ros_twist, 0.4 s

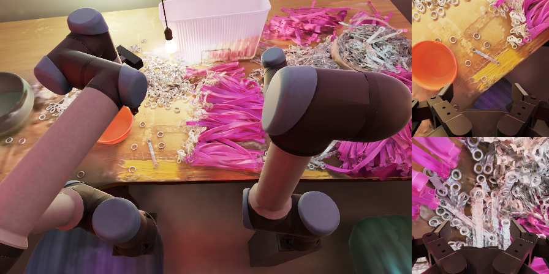R 448 -321 102, -7 -42 -91, 34 -86 37, 85. L 331 272 316, -1 0 -100, -67 -74 1, 85. Camera -172 20 942, 51 0 -86, -3 -100 -2

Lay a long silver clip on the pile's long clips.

right_twist: {linear: {x: 0.001, y: 0.001, z: -0.003}, angular: {x: 0.00, y: 0.00, z: 0.00}}
right_gripper: {position: 0.081}
left_twist: {linear: {x: 0.000, y: 0.000, z: 0.000}, angular: {x: 0.00, y: 0.00, z: 0.00}}
left_gripper: {position: 0.085}
